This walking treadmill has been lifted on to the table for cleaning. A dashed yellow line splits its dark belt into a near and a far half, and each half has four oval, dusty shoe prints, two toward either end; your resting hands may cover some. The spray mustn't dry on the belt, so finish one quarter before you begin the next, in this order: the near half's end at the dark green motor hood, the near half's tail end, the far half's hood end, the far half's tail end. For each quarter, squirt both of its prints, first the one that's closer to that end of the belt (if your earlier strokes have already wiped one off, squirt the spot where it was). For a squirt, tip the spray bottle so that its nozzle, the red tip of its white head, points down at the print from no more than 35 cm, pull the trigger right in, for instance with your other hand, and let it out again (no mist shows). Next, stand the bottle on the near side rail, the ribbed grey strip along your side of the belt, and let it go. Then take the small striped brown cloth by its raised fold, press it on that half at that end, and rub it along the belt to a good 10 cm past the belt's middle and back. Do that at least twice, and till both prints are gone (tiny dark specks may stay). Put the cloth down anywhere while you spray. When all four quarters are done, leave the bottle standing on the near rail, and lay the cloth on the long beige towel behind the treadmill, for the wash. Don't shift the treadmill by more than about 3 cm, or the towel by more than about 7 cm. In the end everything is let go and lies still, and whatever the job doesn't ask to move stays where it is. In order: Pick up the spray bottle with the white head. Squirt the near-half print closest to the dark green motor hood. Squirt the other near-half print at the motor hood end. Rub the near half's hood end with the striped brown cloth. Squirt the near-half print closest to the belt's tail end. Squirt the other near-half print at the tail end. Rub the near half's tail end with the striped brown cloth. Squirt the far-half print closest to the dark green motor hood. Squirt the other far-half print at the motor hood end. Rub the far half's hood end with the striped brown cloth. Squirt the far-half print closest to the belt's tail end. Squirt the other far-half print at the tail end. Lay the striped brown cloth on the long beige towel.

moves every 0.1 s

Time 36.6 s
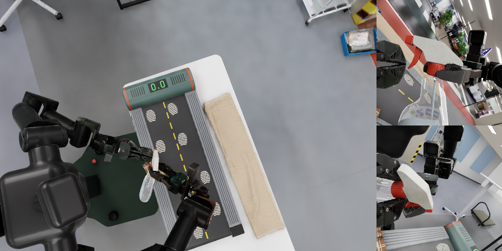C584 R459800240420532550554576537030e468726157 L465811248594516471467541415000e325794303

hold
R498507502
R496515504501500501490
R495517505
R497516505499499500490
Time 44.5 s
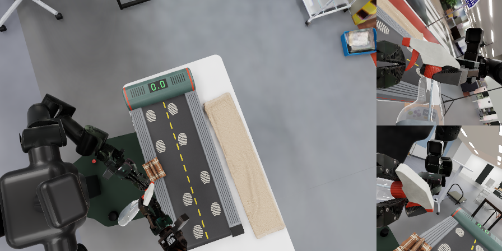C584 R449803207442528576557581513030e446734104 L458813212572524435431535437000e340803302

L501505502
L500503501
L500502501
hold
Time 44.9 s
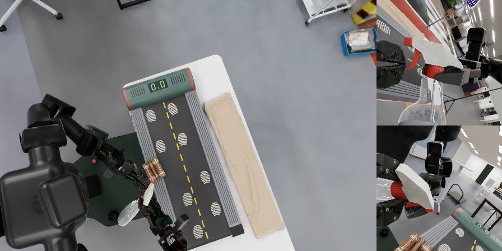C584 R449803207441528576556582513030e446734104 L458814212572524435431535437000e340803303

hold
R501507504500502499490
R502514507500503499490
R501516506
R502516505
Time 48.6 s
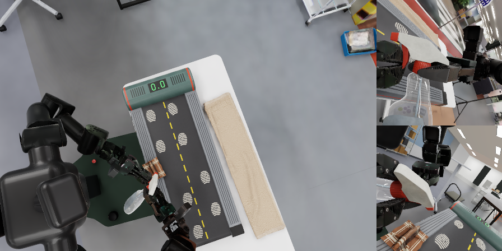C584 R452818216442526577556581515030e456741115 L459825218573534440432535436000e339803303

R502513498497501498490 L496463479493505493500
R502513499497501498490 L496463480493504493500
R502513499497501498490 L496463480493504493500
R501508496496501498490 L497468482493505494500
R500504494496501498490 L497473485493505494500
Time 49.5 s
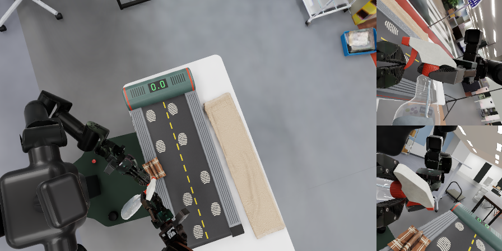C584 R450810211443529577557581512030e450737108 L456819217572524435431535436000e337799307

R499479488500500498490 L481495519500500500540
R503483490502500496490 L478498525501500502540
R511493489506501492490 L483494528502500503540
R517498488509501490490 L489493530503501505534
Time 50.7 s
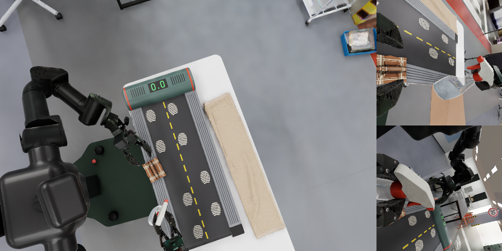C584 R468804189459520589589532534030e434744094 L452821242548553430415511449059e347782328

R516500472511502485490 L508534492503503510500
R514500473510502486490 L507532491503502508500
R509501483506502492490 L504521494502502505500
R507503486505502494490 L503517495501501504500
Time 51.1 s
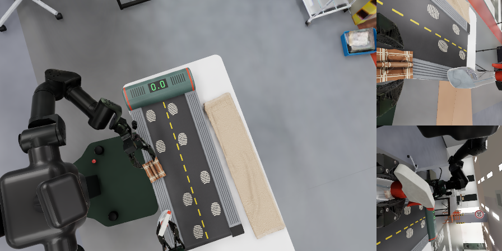C584 R472803180464515592593512535030e433747094 L454831238540560430412504453059e357788327

R507502486506501492490 L504519495501500504500
R506505486504501493490 L503519494501501504500
R504503493502500496490 L502512498
R503505496502500498490 L501509500
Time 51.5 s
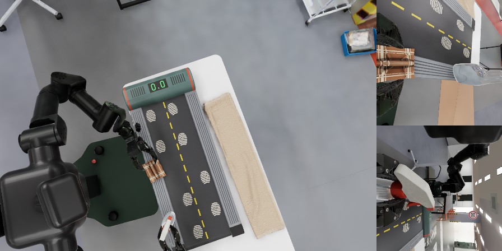C584 R474804176465512593594503535030e435749095 L455836236537561430411502454059e360791325

R503507497502501498490 L501509501501500502500
R501510496501501498490 L501509500
R501508497 L502507501
R501508499 L501505501
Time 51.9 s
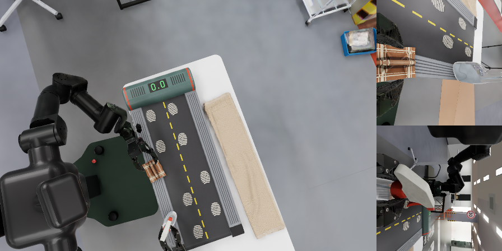C584 R474807175466511593594501534030e436750096 L455838235536562430411501454059e361792324

R501508500 L501504503
R500506500 L501504503
R500502499503498501540 L500504503
R500500498506496502540 L500503503
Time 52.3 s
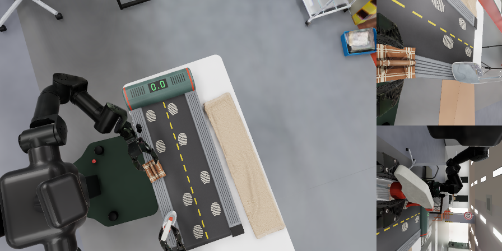C584 R475808174464507593593500536042e439752098 L455838235536562430411501454059e361792324

R500502499504497501537 L500502503
R500504499500499501520 L500502502
R501502499499500500507
hold
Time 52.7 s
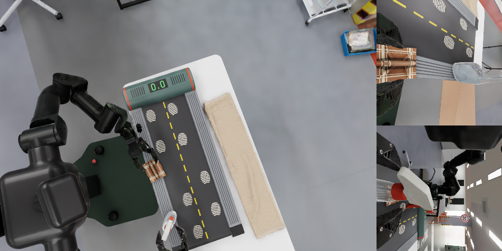C584 R474808174462505592593500538070e440754100 L455838236536562431411501454059e361792324

hold
hold
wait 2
L503505496500499501481
L506510492500499501481
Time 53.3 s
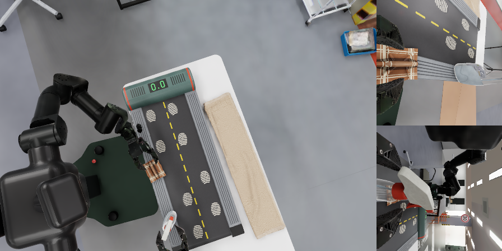C584 R475808174462505592593500538070e440754100 L456840236536563431412500453055e361793323

L506511489500500500485
L504511492500500500494
L503510493
L503508494
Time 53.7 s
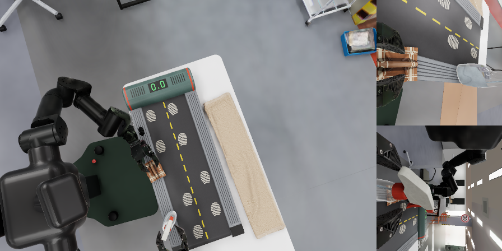C584 R475808174462505592593500538070e440754100 L457845233536563432412500453040e363796321

L502506495
L502502496
L502503497
L502505498
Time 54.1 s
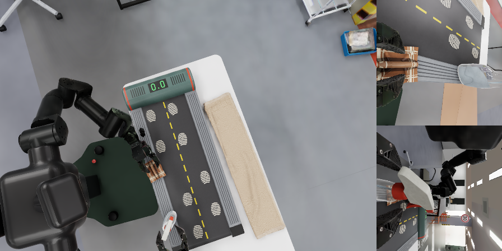C584 R475808174462505592593500538070e440754100 L458847232536563432412500453040e364797320

L500506498
L500504498
L499502497499500500460
L500500497499500500460
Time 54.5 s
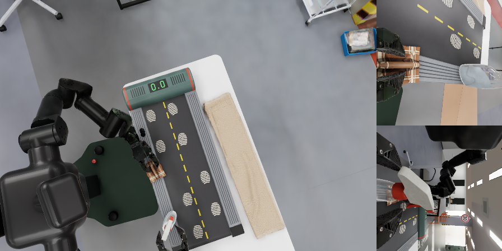C584 R475808174462505592593500538070e440754100 L458849232536563432412500453021e363797319

L500499498500500500470
L500499498500500500489
L500499499500500500489
L500499499500500500489
hold
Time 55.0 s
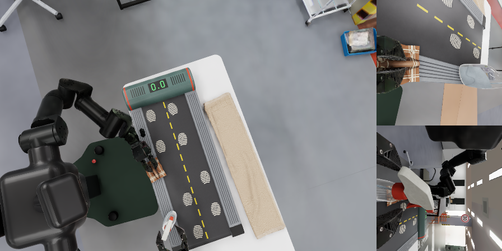C584 R475808174462505592593500538070e440754100 L458849232536563432412500453012e363797319

hold
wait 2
L500494500
L500488501
L499485510500496499490
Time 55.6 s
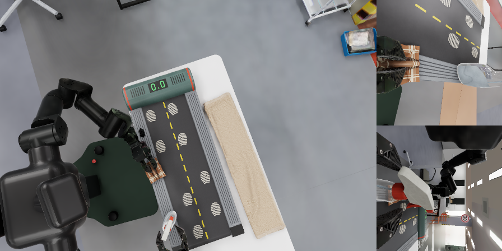C584 R475808174462505592593500538070e440754100 L458846232537563432412499452012e362797320

L497486519500492499490
L491495528500488500490
L490502534500486500490
L488505536501486500490
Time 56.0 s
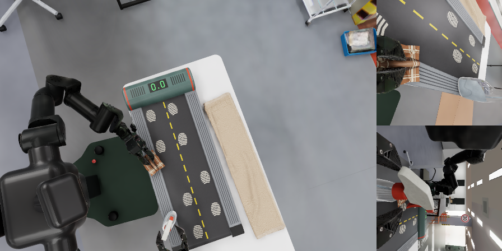C584 R475808174462505592593500538070e440754100 L456843241547562438420500439012e353793322

L489504536501485500490
L490503535500485501490
L491504536500485501490
L494503537500484500490
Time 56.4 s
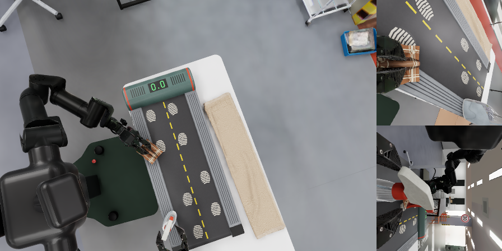C584 R475808174462505592593500538070e440754100 L453845258561563452438500422012e337787320

L493503536500483500490
L495502537500482500490
L496501536500483501490
L498500537500482501490
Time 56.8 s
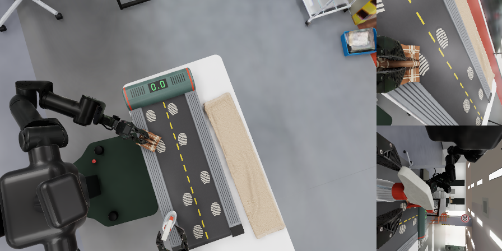C584 R475808174462505592593500538070e440754100 L451845271570563466457500410012e327786314

L501500538500481500490
L502500537500481500490
L503499536500481500490
L507497535500481499490
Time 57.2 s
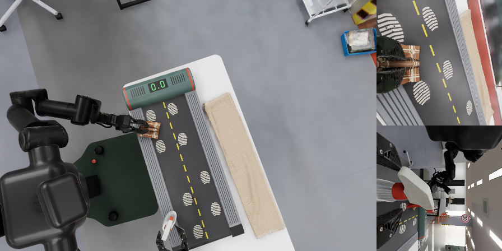C584 R475808174462505592593500538070e440754100 L452846287577563489487500401012e322791302

L510496536500481499490
L512495535500481499490
L513495533501482499490
L509496520500489499490
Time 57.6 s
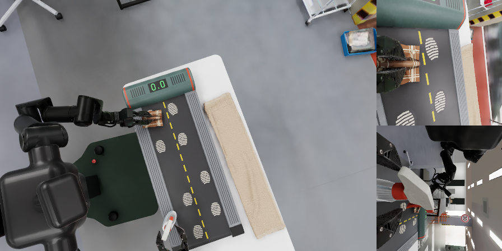C584 R475808174462505592593500538070e440754100 L456845300577563509512500401012e326800293

L509498515500491499490
L508501518500490500490
L508501514500491500490
L505500509500495500490
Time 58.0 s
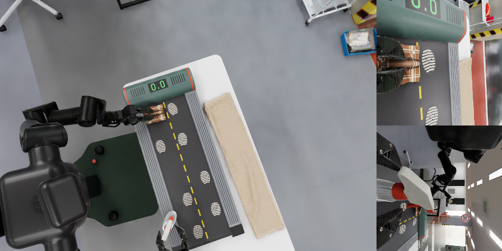C584 R475808174462505592593500538070e440754100 L459845306575563519524500403012e330804289

L503504503500498500490
L501508504
L501509503500498500490
L501508502
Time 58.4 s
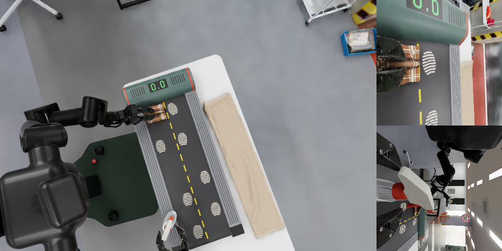C584 R475808174462505592593500538070e440754100 L460848307575563521526500404012e331805288

L500505501e498498503
L500504501
L499507501
L499508500
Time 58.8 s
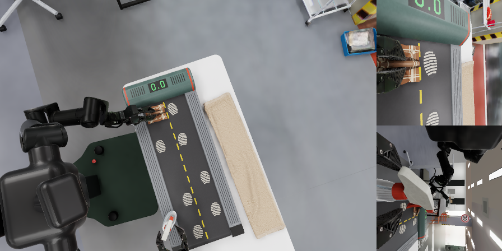C584 R475808174462505592593500538070e440754100 L460849307575563521527500404012e331805289

L499504500
L498503500
L498503500
L498503500
L498503500
L498502500
L499502501
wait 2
L502501493
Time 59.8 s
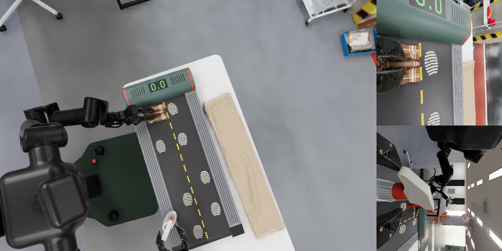C584 R475808174462505592593500538070e440754100 L460850307575563521527501404012e331805289

L505501486500502500490
L510500473499504500490
L513500465499506500490
L515500461499506500490
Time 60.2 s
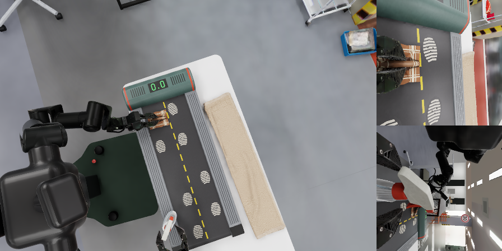C584 R475808174462505592593500538070e440754100 L464850298576563518522501403012e334807288

L514500461499506500490
L514499460499507499490
L514500461499506500490
L514500461499506500490
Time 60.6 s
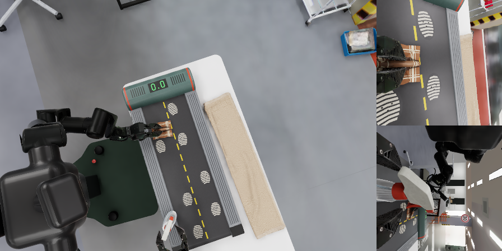C584 R475808174462505592593500538070e440754100 L469850283577563512515501401012e339810287

L515499461499506500490
L514500462499506500490
L514500461499506500490
L513500459499507500490
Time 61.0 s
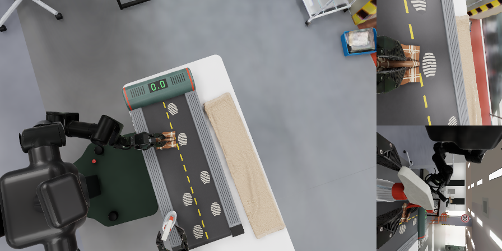C584 R475808174462505592593500538070e440754100 L474850269578563506507501400012e346813285

L513501459499506500490
L513501462499506500490
L513501461499506500490e522505498
L512500462500506500490e523505499
